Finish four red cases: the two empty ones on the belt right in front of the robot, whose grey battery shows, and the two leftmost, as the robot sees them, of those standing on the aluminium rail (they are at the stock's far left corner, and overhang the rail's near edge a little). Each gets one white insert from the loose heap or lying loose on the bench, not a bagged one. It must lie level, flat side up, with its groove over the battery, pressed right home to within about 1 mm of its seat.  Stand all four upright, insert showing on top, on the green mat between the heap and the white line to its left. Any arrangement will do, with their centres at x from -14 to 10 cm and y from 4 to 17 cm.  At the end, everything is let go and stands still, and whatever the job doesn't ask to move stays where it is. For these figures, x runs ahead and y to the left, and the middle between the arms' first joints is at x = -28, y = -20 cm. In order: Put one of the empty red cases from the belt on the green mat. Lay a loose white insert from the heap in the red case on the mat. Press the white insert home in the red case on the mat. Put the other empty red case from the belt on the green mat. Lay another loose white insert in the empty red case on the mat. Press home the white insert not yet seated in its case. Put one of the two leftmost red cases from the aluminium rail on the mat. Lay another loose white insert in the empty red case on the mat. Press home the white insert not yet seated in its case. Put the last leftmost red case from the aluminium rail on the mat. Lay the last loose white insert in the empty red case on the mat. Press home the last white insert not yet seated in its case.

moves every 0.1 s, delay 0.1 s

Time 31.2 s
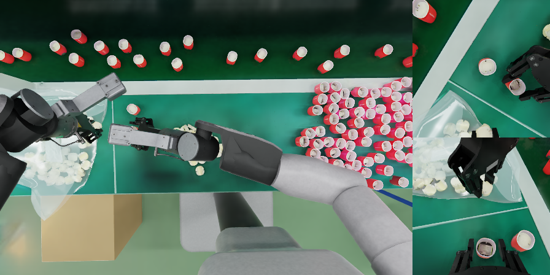C591 R452675251427567515520500598038e578629218 L431666254499600500558500419024e407570182

R509481498e511496508
R521477501500501499500e520497508 L503500499502501498500
R532477505501502497500 L505499498503501495500
R548483511500507497500 L516498493509503486500
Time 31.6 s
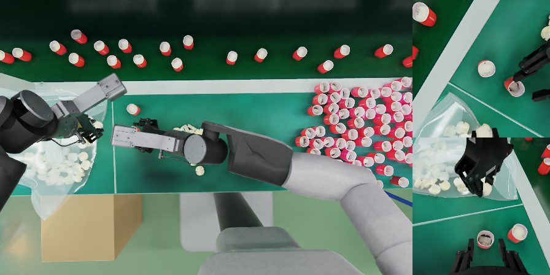C591 R458669250429568515521500598038e584628219 L432666254502600502558500418024e407570180

R559490513499509496500 L526497490515505479500
R569499514497510494500 L529497484516505475500
R572500516498511494500 L531498482516505473500
R573501516498512494500 L520500485511503481500
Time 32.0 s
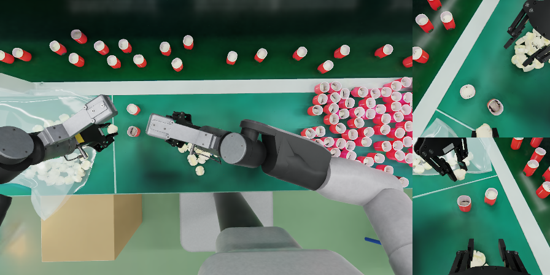C591 R483665256436574523533500594038e600630215 L445664251535591521550501413024e408569165

R573501515497512494500 L509502489505501489500
R573500515497512495500e548490485 L504501495502500495500
R574501516497511494500e548484487 L499502497
R576501518497511493500 L498502498
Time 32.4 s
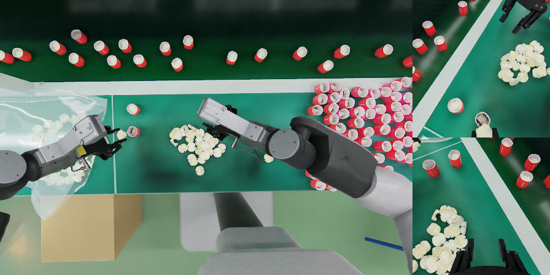C591 R512665261447579529548500588038e618628208 L449663248548583527548500412024e409569159

R574500518497512494500 L499502498
R574501517497512494512 L499501498
R576502517496512494512 L499501498
R576501517496512494508
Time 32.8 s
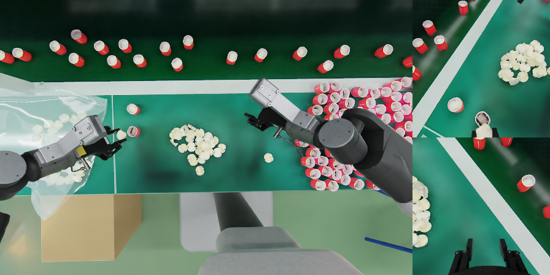C591 R542665267458585532562501579045e635620202 L449664248548584527549500413024e409569159

R575501517496511494500e538462487
R575501516496511494500e536457489
R579500519496512493500
R571499517496511495500
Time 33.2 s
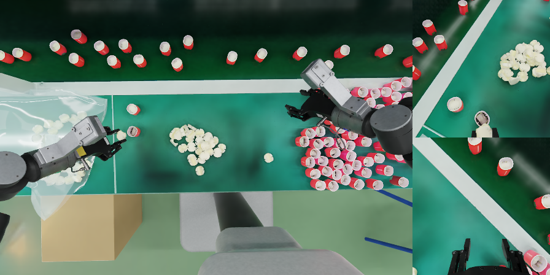C591 R571666272470590532573501568049e648606196 L449664248548584527549500413024e409569159

R564499516497510496500
R544499511498507497500
R527499507498505498500e507481501
R511499503e505485504
